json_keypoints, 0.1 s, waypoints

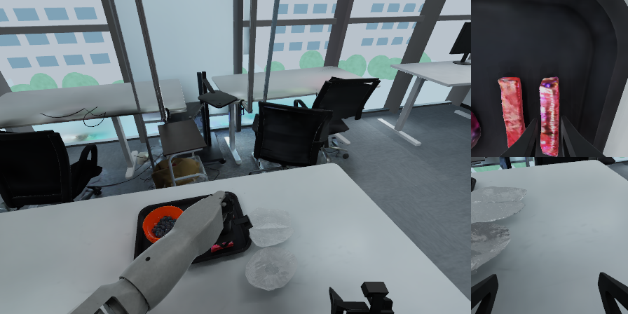R 441 -235 139, 92 1 -38, 0 -100 -3, 89. L 660 105 31, 5 1 -100, -95 -30 -5, 20. Base. Camera 154 58 775, 81 0 -58, 0 -100 0
{"right": {"points": [330.0, -236.7, 185.3, 440.6, -180.7, 140.6, 440.9, -289.6, 137.7]}, "left": {"points": [654.9, 104.4, 151.0, 641.3, 99.0, 30.3, 679.5, 111.0, 32.1]}, "base": [0.0, 0.0, 0.000]}

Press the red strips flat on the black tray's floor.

{"right": {"points": [329.9, -236.6, 184.9, 440.6, -180.7, 140.5, 440.9, -289.6, 137.6]}, "left": {"points": [635.8, 104.1, 155.2, 643.5, 106.7, 33.0, 689.3, 121.3, 46.3]}, "base": [0.0, 0.0, 0.001]}
